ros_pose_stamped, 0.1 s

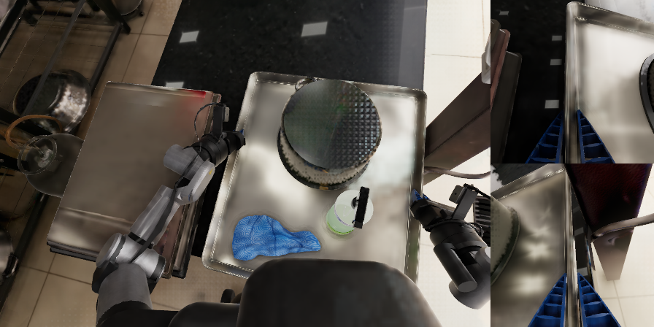R 347 -361 45, 77 8 -63, -19 -92 -34, 14. L 553 163 39, 68 -30 -67, -18 -95 24, 17. Camera 145 5 906, 32 14 -94, 4 -99 -14
right_pose: {position: {x: 0.3468, y: -0.3608, z: 0.0451}, orientation: {x: -0.889, y: 0.160, z: -0.413, w: 0.118}}
right_gripper: {position: 0.0138}
left_pose: {position: {x: 0.5530, y: 0.1632, z: 0.0392}, orientation: {x: 0.912, y: -0.039, z: 0.381, w: 0.148}}
left_gripper: {position: 0.0166}

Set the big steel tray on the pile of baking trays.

right_pose: {position: {x: 0.3474, y: -0.3599, z: 0.0457}, orientation: {x: -0.888, y: 0.157, z: -0.415, w: 0.120}}
right_gripper: {position: 0.0000}
left_pose: {position: {x: 0.5540, y: 0.1623, z: 0.0411}, orientation: {x: 0.910, y: -0.040, z: 0.386, w: 0.149}}
left_gripper: {position: 0.0000}
